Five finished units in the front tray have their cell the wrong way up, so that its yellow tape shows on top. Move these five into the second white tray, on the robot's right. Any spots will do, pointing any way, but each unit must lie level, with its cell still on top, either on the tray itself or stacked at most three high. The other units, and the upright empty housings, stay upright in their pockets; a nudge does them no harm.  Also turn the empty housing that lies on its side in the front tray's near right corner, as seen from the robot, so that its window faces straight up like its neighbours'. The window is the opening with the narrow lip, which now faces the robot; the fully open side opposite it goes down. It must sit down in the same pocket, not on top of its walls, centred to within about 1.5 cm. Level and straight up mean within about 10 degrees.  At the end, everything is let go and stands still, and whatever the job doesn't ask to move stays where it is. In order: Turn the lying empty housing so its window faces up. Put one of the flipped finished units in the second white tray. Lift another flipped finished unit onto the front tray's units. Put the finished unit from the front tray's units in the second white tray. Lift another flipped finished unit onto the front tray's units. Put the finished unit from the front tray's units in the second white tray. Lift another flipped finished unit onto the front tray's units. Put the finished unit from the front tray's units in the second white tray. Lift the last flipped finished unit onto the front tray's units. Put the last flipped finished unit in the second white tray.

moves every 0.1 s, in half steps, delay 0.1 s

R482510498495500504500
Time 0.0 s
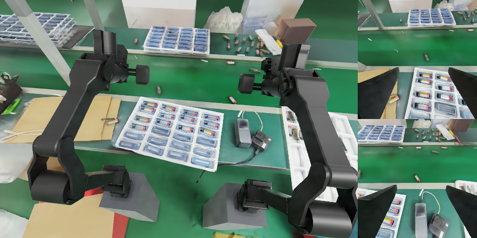C556 R574608361508566575599500489086 L452606373506565576600502491085

R466518496493500509500
R428542484485500516500
R396560473476500522500
R377576452470500522500
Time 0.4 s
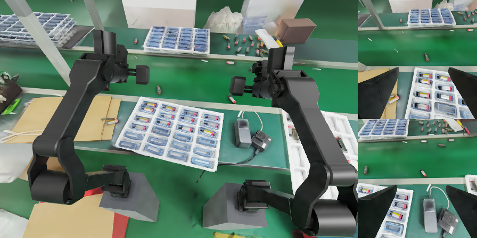C556 R563613359501572569599507490086 L452606373506565576600502491085

R377580439467502519500
R390584424466504513500
R399580414471504507500
R418584402472504500500
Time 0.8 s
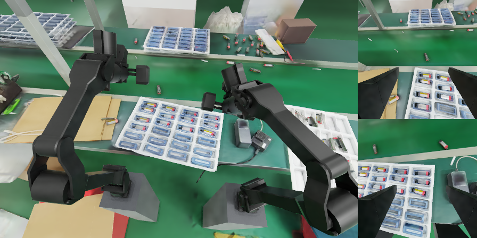C556 R537631343494587549598515485086 L452606373506565576600502491085

R432582398477506496500
R452582396481506490500
R465582396485506489500
R480578403491504486500
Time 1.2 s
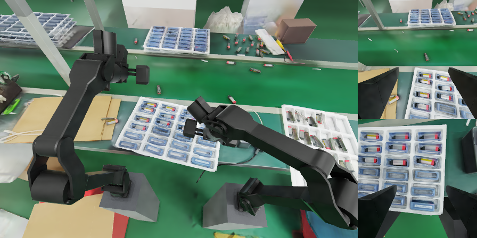C556 R526648321501593537598507480086 L452606373506565576600502491085

R491574409497502486500
R501556435500502489500
R503538458503502490500
R502516482
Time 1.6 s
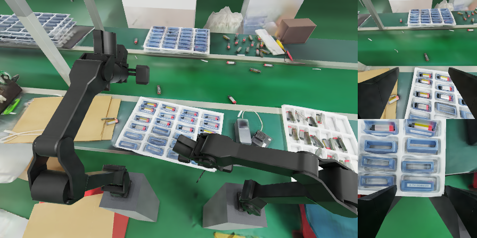C556 R526659307509593536598498479086 L452606373506565576600502491085

R500506496
hold
hold
hold
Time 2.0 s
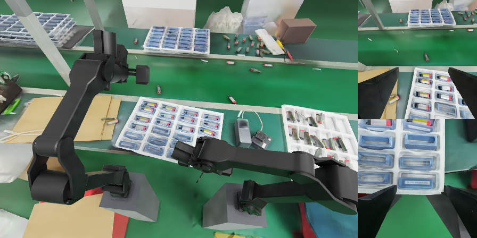C556 R526660307510593537598498478086 L452606373506565576600502491085

hold
R498504501
R496508501
R493520503504498500500
R489528504506496500500
R491528504
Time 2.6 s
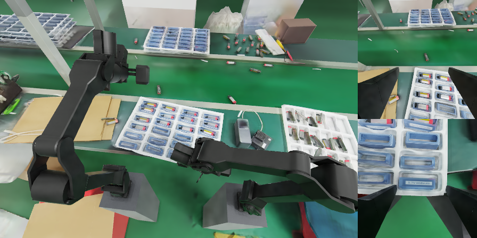C556 R525662307510592538598498479086 L452606373506565576600502491085

R495522504
R500518504
R501516504
R501512504
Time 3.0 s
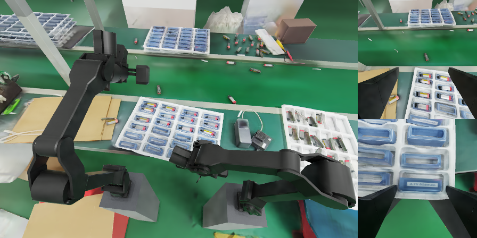C556 R524667308510591539598498480086 L452606373506565576600502491085

R501508502
R500504500502498499483
R500502500502500499483
R500502500500500500492
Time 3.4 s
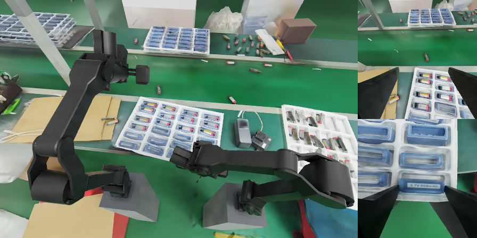C556 R524668308510591540598498481076 L452606373506565576600502491085

R498500501500500500493
R500500500500500500493
R500500500500500500493
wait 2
R500494500
R500486500
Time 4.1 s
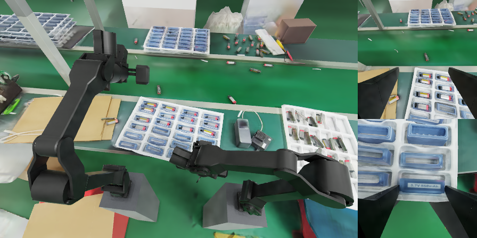C556 R524668308510591540598498480076 L452606373506565576600502491085

R498480501493500503490
R499482503487500505490
R501490504469500509504
R501498502453500511500
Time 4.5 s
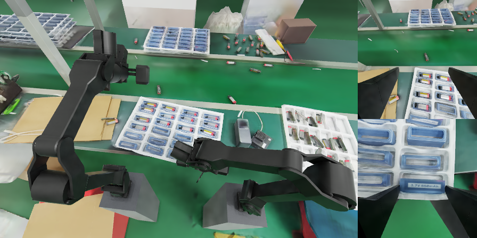C556 R524665308508594533598499480075 L452606373506565576600502491085

R501500502444500515500
R501500502439500514500
R501500504437500515500
R501500504438500517500
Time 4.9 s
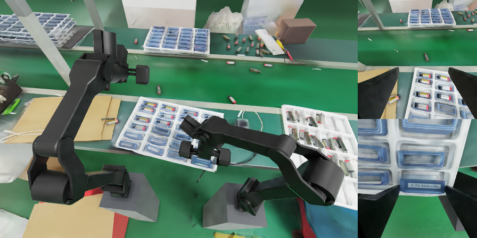C556 R524665309497599489598500478075 L452606373506565576600502491085

R503500501438500517500
R501498504440500516500
R501498504449500513500
R501500504459500511500
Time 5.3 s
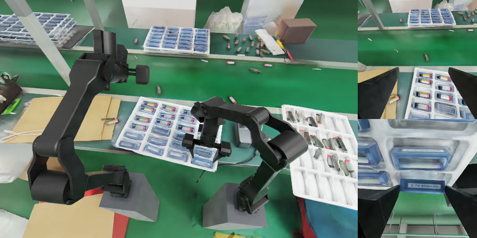C556 R525665310486586451597502477075 L452606373506565576600502491085

R501506502477500507500
R499510503491500504500
R498510501
R500506500
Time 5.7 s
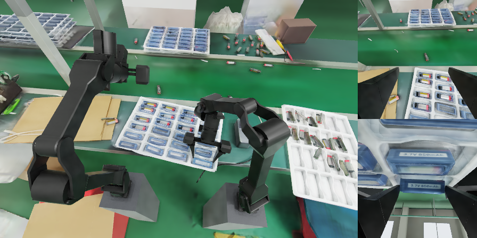C556 R525667310484580442597503477075 L452606373506565576600502491085

R500502500500500500514
R500500500500500500511
R499500498500500500507
hold
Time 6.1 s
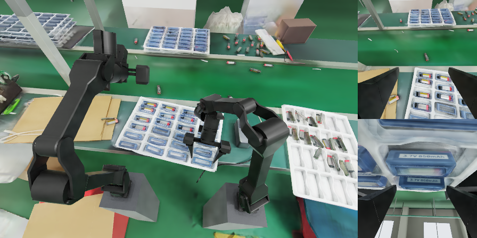C556 R525667310484580442597503477087 L452606373506565576600502491085

hold
hold
hold
R499492503512500498500
R501484502523500493500
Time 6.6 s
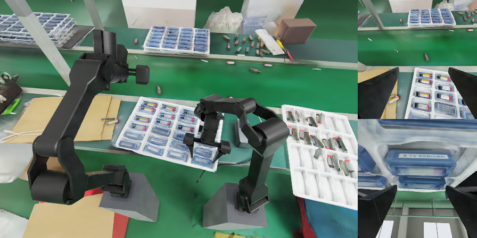C556 R525667310484581444597503477085 L452606373506565576600502491085

R501468504548502484500
R502454506567504479500
R500454513561514481500
R503464518548524486500
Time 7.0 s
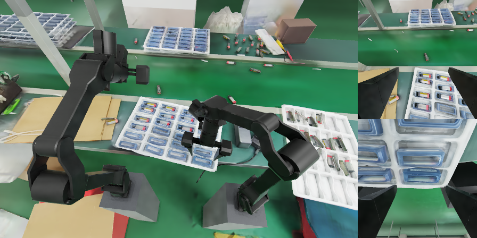C556 R525659312495598479597500474085 L452606373506565576600502491085

R501482532525548497460
R501494542508566505460
R503500554498582511466
R503500559495586515487
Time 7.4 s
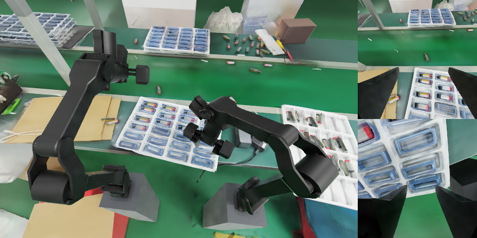C556 R525657319489599492578504437029 L452606373506565576600502491085

R511502562495588515507
R513502563493588515500
R519504563492588518500
R522504564493588520500
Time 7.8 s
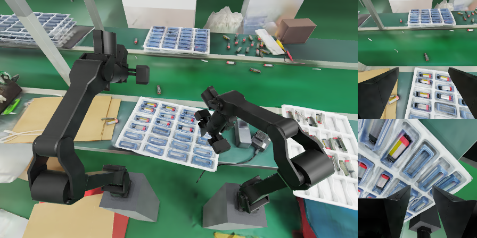C556 R528657332476597499526506404037 L452606373506565576600502491085

R528506562492584518500
R531508559490580519500
R525514544491562516500
R521520533494546513500
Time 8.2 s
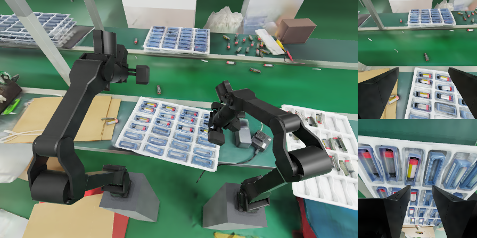C556 R534659343467594510471500404037 L452606373506565576600502491085

R510518515498522505500
R504514505498508501500
R498508501
R500504500
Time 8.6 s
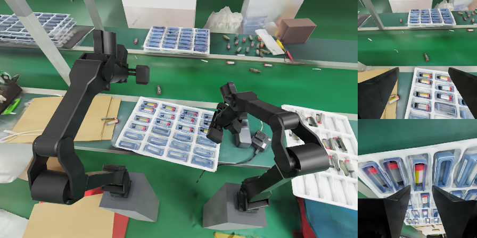C556 R535662345466593512462498407037 L452606373506565576600502491085

hold
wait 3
R500504500
R503510501
R502518499
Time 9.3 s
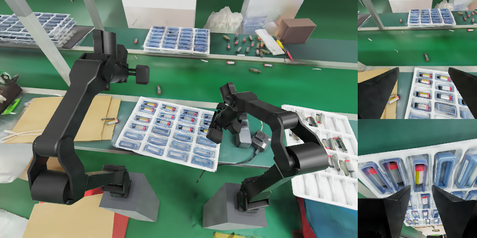C556 R535663345466593512462498407037 L452606373506565576600502491085

R500520500
R500520500
R500518500
R500516500
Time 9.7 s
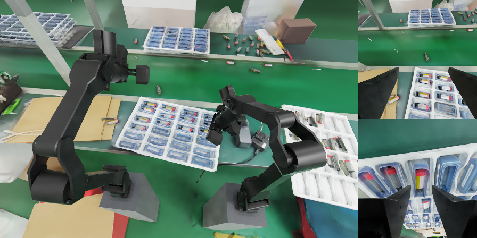C556 R535667345466593512462498408037 L452606373506565576600502491085

R500516500
R500512500
R500508500
R500504500501500502478
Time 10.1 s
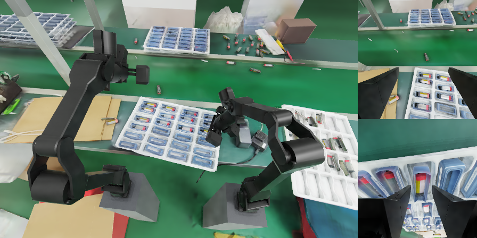C556 R535669345466593512462498408037 L452606373506565576600502491085

R500502500501502502478
R499500498500502500490
R499500498500500500492
R499500498500500500492
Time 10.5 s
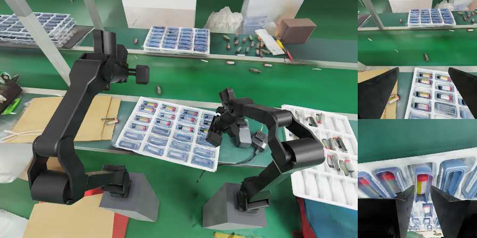C556 R535669345466593513461499408023 L452606373506565576600502491085

R500500500500500500492
hold
R500492500 L507510506495496493500
R500482500 L512520510488494485500
R501458502 L526546522474484469460
R500440504 L538564533460478457460
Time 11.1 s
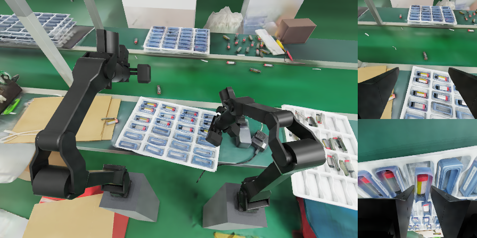C556 R535666345466593512461498408023 L454611375509570571600492496071

R520440507500506500490 L548580536449468451465
R538448509500512500490 L551584534445462450487
R585460509500526500490 L551586528442456453507
R623466509502538499490 L550586524439452457500
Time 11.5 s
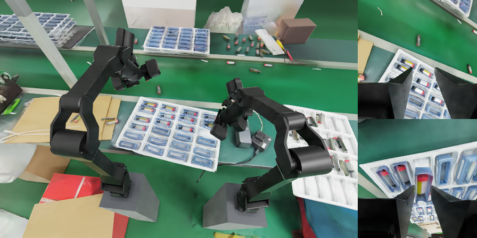C556 R541657346467593514455497411023 L463626381518586548590466526037

R651472497502548499490 L551586517435448464500
R656474482500550500490 L552584513435446469500
R653480464500552500490 L548586503433442476500
R647484453502552499490 L547586499433442480500
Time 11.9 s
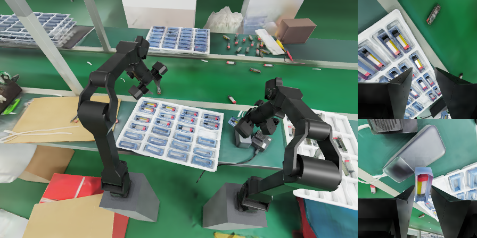C556 R574651343474593525426498433022 L474645384529595512560472575037

R634494437502552499490 L539578496441448486500
R627498422500550500490 L534572494448456492500
R613506408500552500490 L520552497469474497500
R605510403500552500490 L511536496483486500500
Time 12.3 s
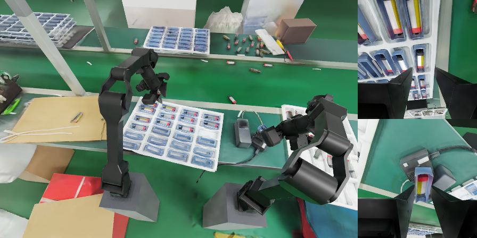C556 R599650328485593533407498464022 L481660383534593488531501595037

R587518395500552500490 L504518499494496500500
R577520388499552498490 L502508499
R559528384499550498490
R546534384502550499490
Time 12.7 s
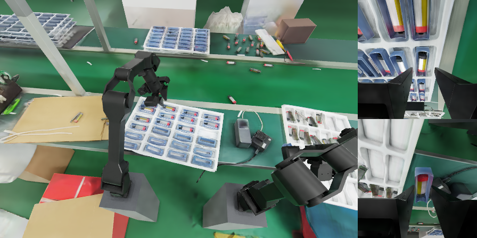C556 R615654306498593536400498500022 L481662383534593486530503595037

R530530403502542499490
R519526425500532500490
R509514460499516498490
R504506483499508498490
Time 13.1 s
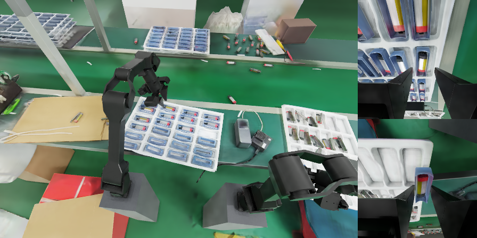C556 R619660291506593536403498523022 L481662383534593486530503595037

hold
hold
hold
hold
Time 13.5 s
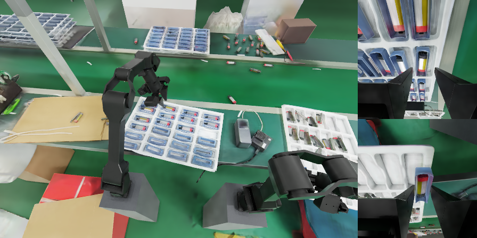C556 R619660291507593536403498524022 L481662383534593486530503595037

hold
R506504498 L500504500
R509510495 L500510500
R516522492500498500490 L500518500500504500500
R520532490 L502524499500508500500
R515528494500496500490 L501524497500506500500
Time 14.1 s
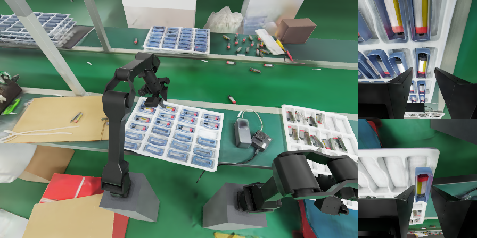C556 R622663289507593536403498523022 L482665383534593486532503595037

R509522496 L501522497
R504518499 L500518500
R500518500 L500516500
R500514500 L500514500
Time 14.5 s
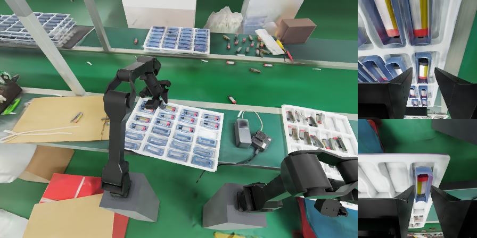C556 R623667289507593536403498522022 L482669383534593485533503594037

R500510500 L500510500
R500504500501500502514 L500504500500500500477
R498502501501500502512 L498504501500500500477
R500500500500500500509 L500500500500502500490
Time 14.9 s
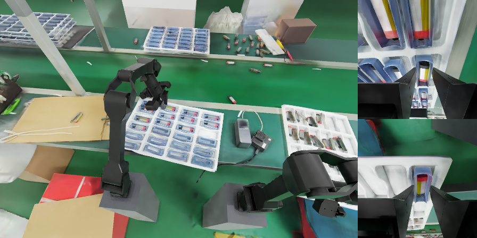C556 R623669289506593536403498522038 L482670382534593485533503594023

L500500500500500500492
L500500500500500500492
L500502500500500500492
R500488500 L500492500
R500478500 L500482500
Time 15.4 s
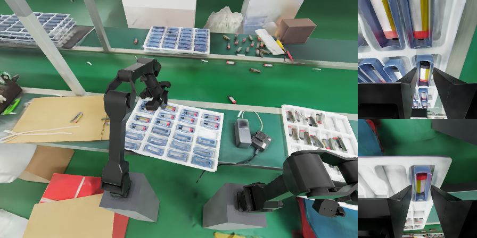C556 R623668289507593536403498522032 L482670383534593486533502594023

R501460508500496500500 L498460501
R501448515500494500500 L498442501
R500450545500480500500 L516444496500496500490
R497460572500468500500 L533452490501494502490
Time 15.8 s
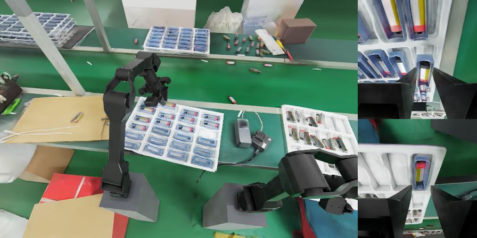C556 R623660291505593536402498518032 L482662383534593485533503594023

R484466600500454500512 L572470469501488502490
R476468614500450500512 L598480455503482503490
R460470622500446500505 L613494432501476502490
R451474621500446500500 L616498422500474500490
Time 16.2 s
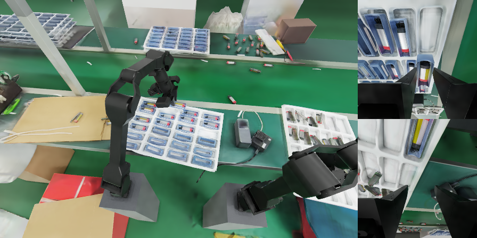C556 R619653314492593536402498482045 L500656374533594490522502597023

R435478616500448500500 L592502431499478496490
R423482614500448500500 L566506443500484496490
R408486607500448500500 L531504469501490497490
R398488603500446500500 L512500487
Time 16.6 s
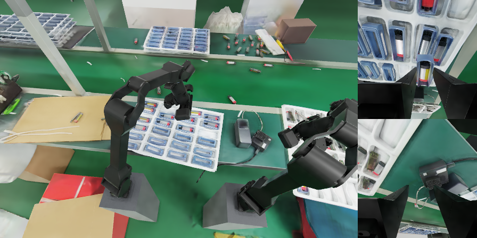C556 R604649337479593531415498447043 L515657362536593495510502599023

R383494591500446500500
R374496586500446500500
R362500571500448500500
R354504561500448500500
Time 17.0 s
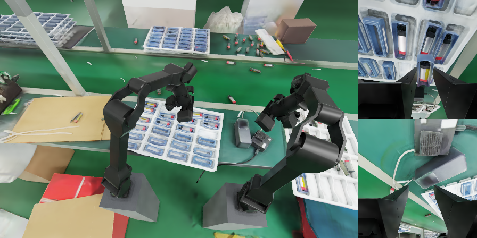C556 R579648355469593521440498420043 L515657362536593495509502600023

R343508544500446500500
R337510533500446500500
R341514515500450500500
R349514503500454500500
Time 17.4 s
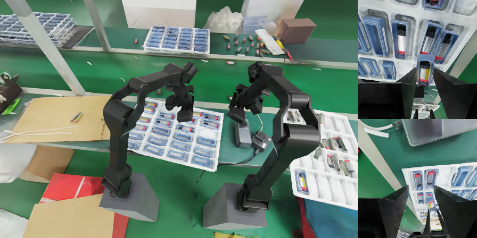C556 R551650361464593509470498405043 L515657362536593495509502600023

R393512495500468500500
R431508494500480500500
R473506495500492500500
R489502498
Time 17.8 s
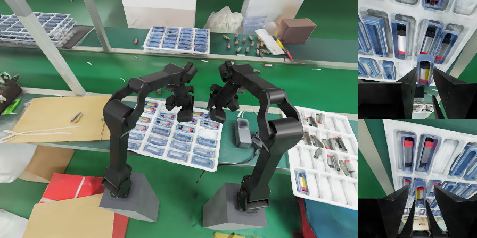C556 R531653361463593502490498400043 L515657362536593495509502600023

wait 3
R498504501
R494504502
R486508503
R478514504
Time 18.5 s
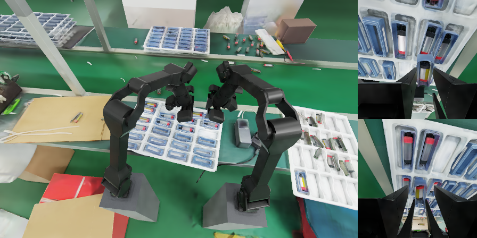C556 R530653361463593502490498400043 L515657362536593495509502600023

R474518504
R474516504
R482512503
R488508502
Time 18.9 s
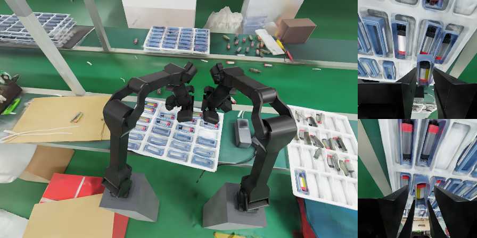C556 R525656362463593502491498400043 L515657362536593495509502600023

R496504501500500500471
R500504500497500499471
R500500500500498500484
R500500500500500500493
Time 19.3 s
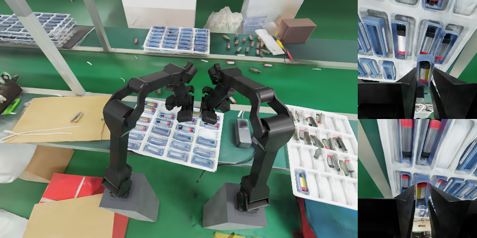C556 R525657362463593501490498400022 L515657362536593495509502600023

R499502498500500500493
R500500500500500500493
hold
hold
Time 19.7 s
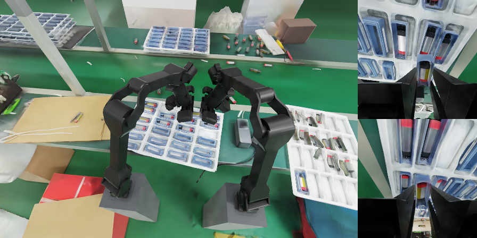C556 R525657362463593501490498400022 L515657362536593495509502600023

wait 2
L502500499500500500515
L501500502500500500515
L500498500500500500511
L498496501
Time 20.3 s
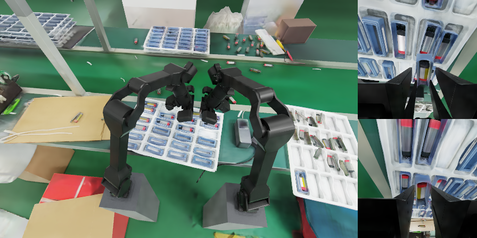C556 R525657362463593501490498400022 L515657362536593495509502600039

R518498504500506500490 L481488505
R540494511500510500490 L463478510
R587488516500524500490 L427484523501504502500
R623482520500534500490 L401496531501506504500
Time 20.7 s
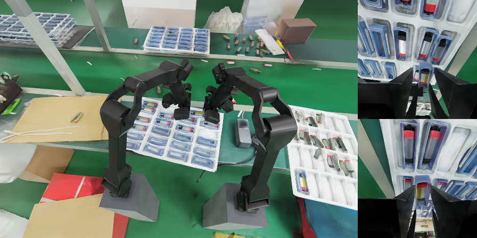C556 R533656364463593504483498401022 L508654364536593495510502599036

R651480509500542500504 L371504531500508504500
R660480500500544500500 L356508526500508504500
R660484483500544500490 L350512511499508503500
R658486472500546500490 L353514502500508500500
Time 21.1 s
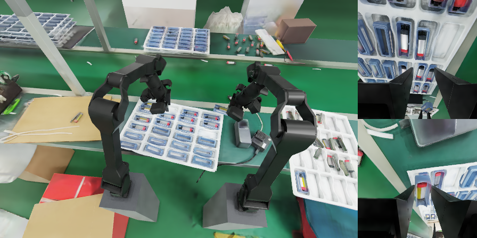C556 R561653365466593514457498410022 L484655369533594493514502599036

R648492455500544500490 L364518489499508498500
R644494446500544500504 L369522481499508496500
R637496432500546500500 L402526479499506496500
R631498423500546500490 L431526481
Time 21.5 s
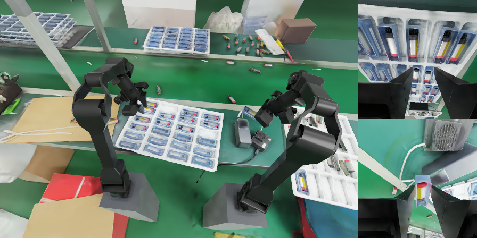C556 R594650354473593525428498431022 L454659367536593491521502598036

R618504411498546501490 L470522488
R610506405500544500490 L489516498499502498500
R597512395501546502504 L498508501
R589512390500546500500 L499504498
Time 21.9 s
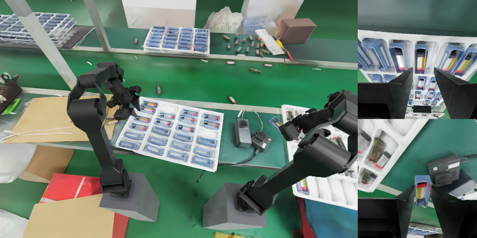C556 R617651335482593532410498457022 L451662365537593490521502598036

R574516385500546500490
R564518380500544500490
R552522376500544500490
R543524375500546500504
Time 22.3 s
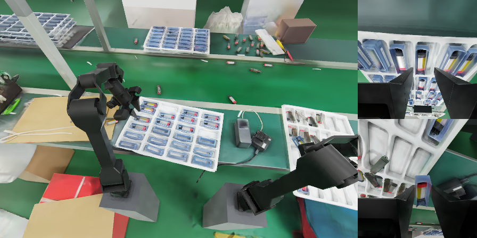C556 R630655311493593536401498488022 L451662365537592490521503598036

R529528378500546500500
R518528378500544500490
R506524404500534500490
R501520429502526499490
